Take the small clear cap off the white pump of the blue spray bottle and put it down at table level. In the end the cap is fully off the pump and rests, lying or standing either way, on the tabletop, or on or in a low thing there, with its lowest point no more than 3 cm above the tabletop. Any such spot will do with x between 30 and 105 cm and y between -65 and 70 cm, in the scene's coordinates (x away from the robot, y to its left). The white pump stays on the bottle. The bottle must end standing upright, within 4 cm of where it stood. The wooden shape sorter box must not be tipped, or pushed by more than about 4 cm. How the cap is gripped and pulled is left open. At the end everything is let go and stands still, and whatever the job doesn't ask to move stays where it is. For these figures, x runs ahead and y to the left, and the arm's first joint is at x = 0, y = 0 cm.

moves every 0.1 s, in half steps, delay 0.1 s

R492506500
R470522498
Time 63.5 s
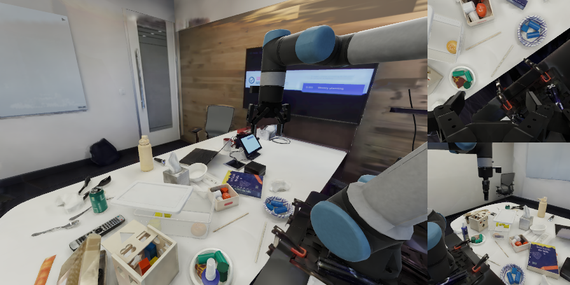C520 R546545394501600497599499514085

R436548490
R403578476
R379604455502500500500
R364624426
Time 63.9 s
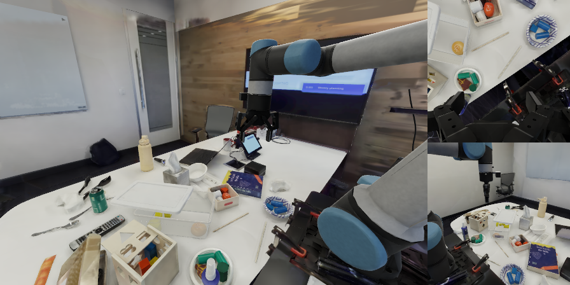C520 R533554392501600498599499513085

R358640393
R366650360
R384654335500498500500
R411652316
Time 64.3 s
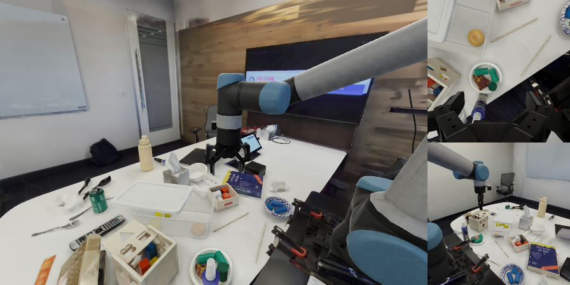C520 R509578373501600499599500513085

R439644312
R467628320
R490608341
R503582376500500500500
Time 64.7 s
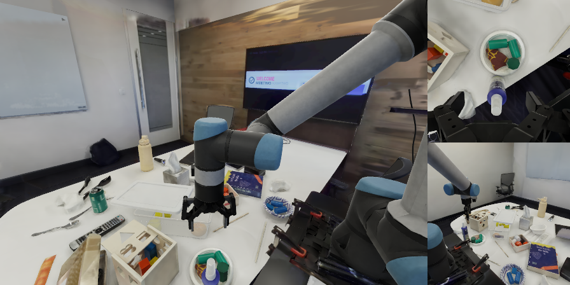C520 R497602342500600500599500514085

R511554421
R508526464
R507510490
R506504498
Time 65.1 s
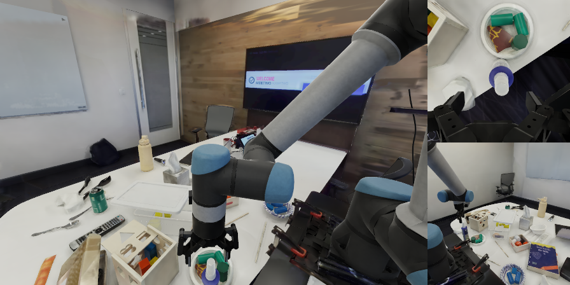C520 R497610329499600500599501514085

R506504498
R506504498
R504502498
hold
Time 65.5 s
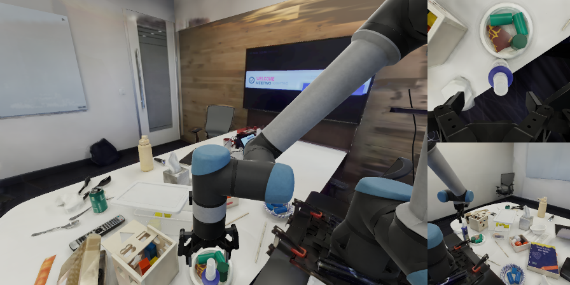C520 R498611328500600500599500514085

hold
hold
hold
R506506506500500500487
R509512513500500500487
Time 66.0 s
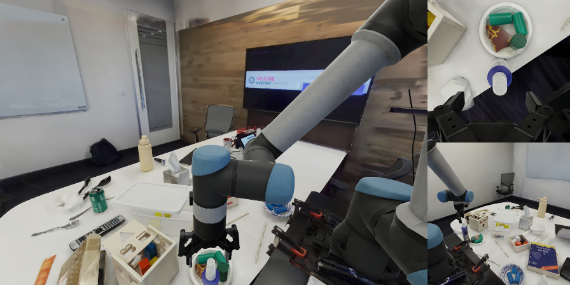C520 R498611328500600500599500514084

R509522513500500500483
R505526510500500500494
R502526506500500500483
R500520504500500500488
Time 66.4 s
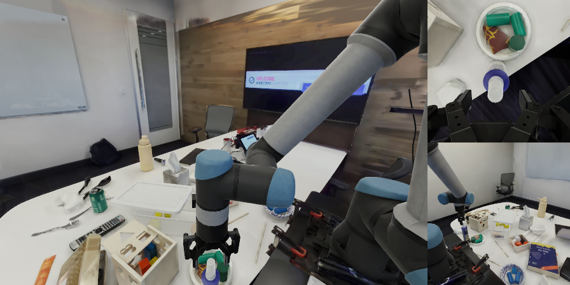C520 R500614330500600500599500514065

R500510502500500500460
R500504502500500500460
R500500502500500500460
R498500502500500500464
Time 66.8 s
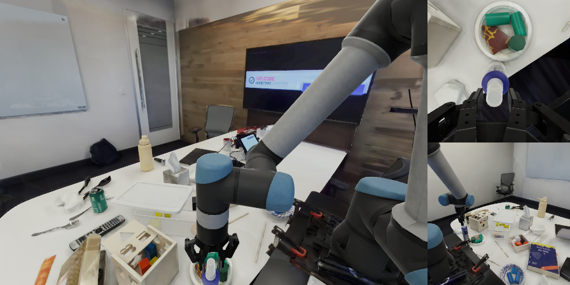C520 R500616330500600500599500515029

R498500502500500500478
R498498502500500500478
R500498502500500500478
hold
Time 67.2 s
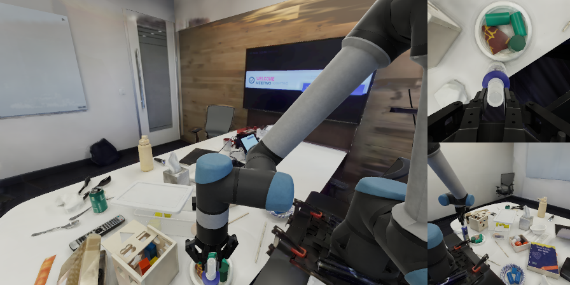C520 R500616330500600500599500515023

R498488502
R498480500
R498448500
R500422500
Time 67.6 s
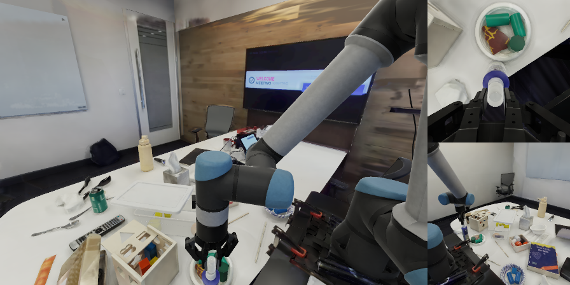C520 R500614330501600500599499515023

R507412516
R516426533
R514458529
R505482512
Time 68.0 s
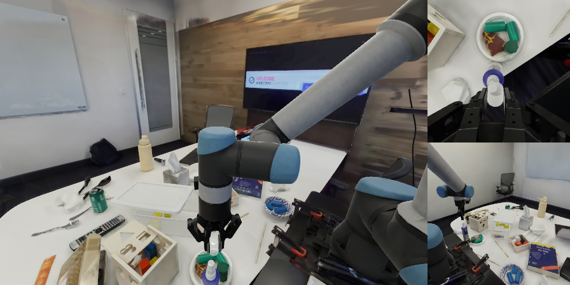C520 R501601334500600500599500515023

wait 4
R500506508
R498530532
R498564566
R506598601
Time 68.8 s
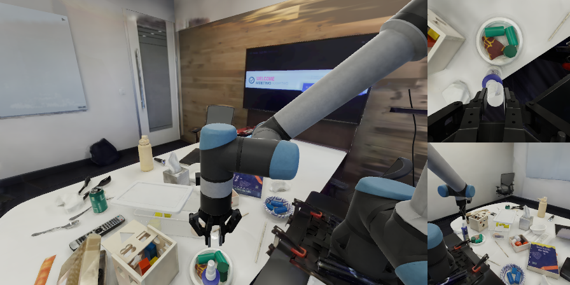C520 R501603338500600500599500515023

R521620621
R542632633
R562634632
R579628623
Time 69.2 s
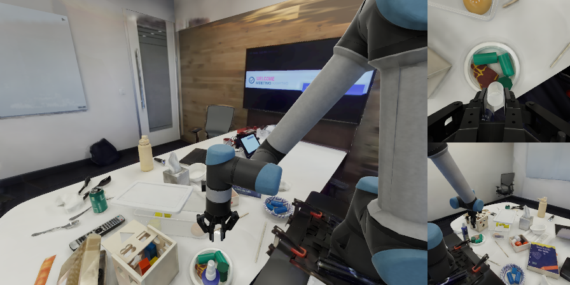C520 R505623359500600500599500515023

R590616606
R591600584
R586580563
R570558542
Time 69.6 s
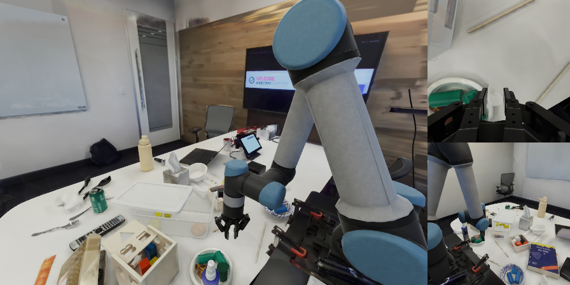C520 R520643377500600500599500515023

R547536523
R521516509
R508506500
hold
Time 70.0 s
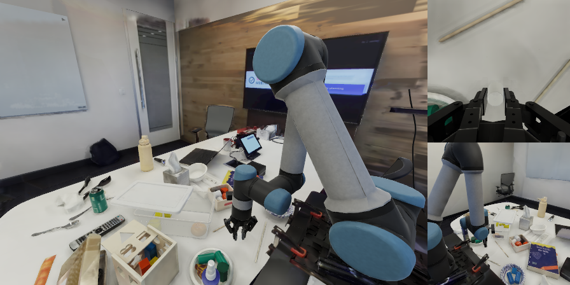C520 R528649382500600500599500515023

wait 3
R502512500
R502524500
R500534500
R500534500
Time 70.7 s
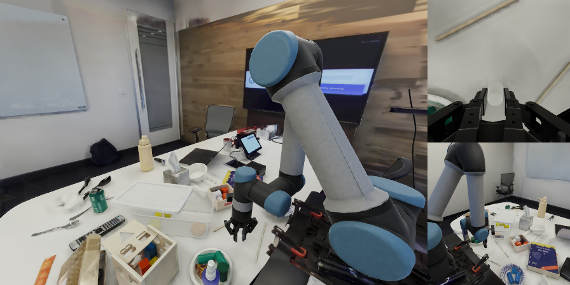C520 R528652382500600500599500515023

R500524502
R500514500
R498504502500500500524
R498502502500500500524
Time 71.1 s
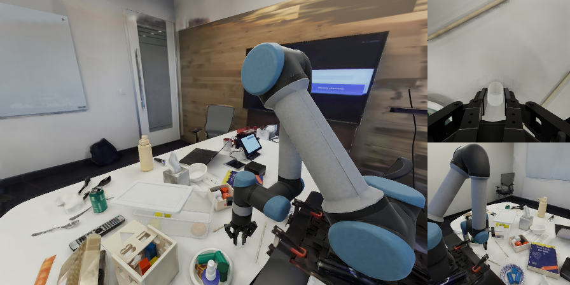C520 R528655382500600500599500515023

R498500502500500500524
R498498500502500500514
R498482500
R500464500
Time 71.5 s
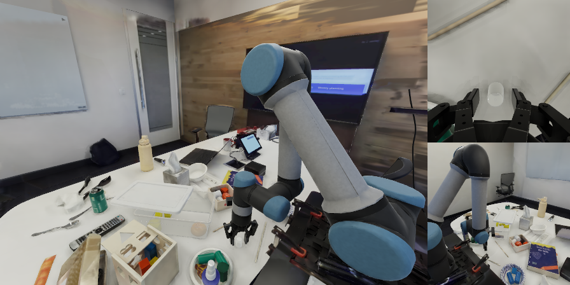C520 R528655382500600500599500514046

R500420500500500502516
R500388500500500502516
R498364502500500502537
R498364502500500500524
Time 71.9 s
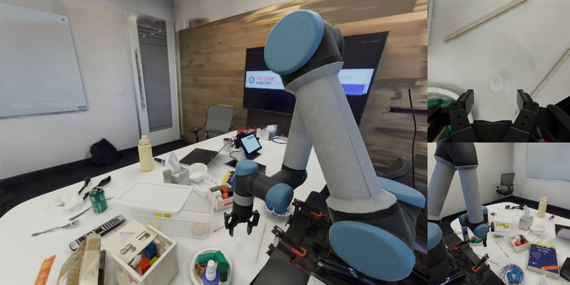C520 R528641382500600500599500514062

R500412502500500500521
R500460502500500500508
hold
hold
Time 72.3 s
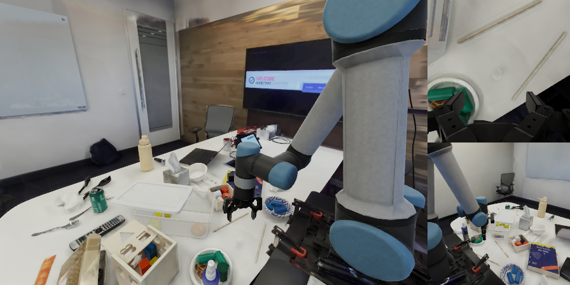C520 R528627382500600500599500514085

hold
hold
hold
hold
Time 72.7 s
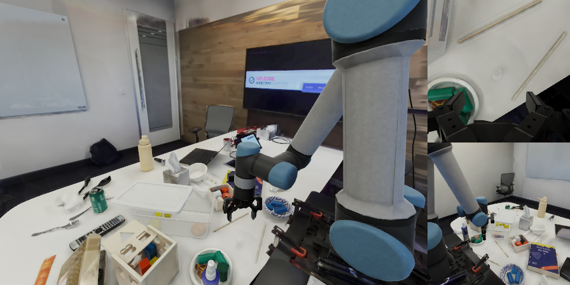C520 R528627382500600500599500515085

hold
hold
hold
hold
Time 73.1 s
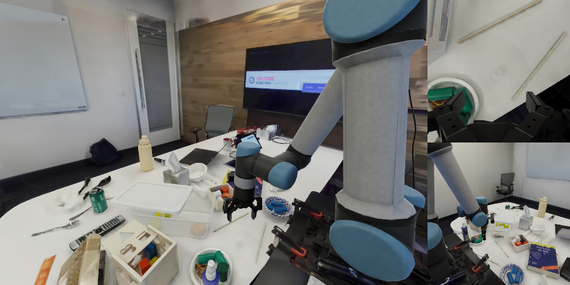C520 R528627382500600500599500515085

hold
hold
hold
hold
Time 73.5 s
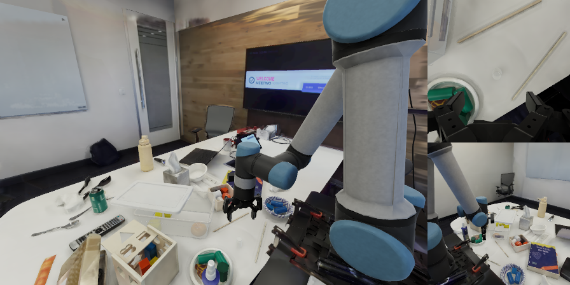C520 R528627382500600500599500515085

done
